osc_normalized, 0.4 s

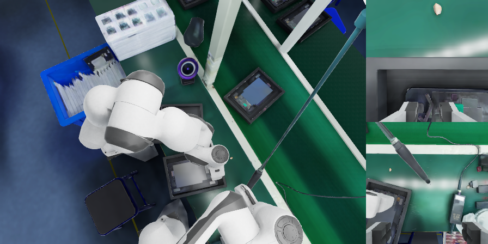R 334 -283 308, 2 -1 -100, 1 -100 1, 78. L 337 -57 37, -1 1 -100, -26 -97 0, 23. Camera 174 -65 1072, 13 24 -96, 89 -46 0

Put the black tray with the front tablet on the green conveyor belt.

[0.000, 0.000, 0.000, 0.000, 0.000, 0.000, -1.00, -0.202, 0.189, 0.050, -0.005, 0.005, 0.000, 0.13]
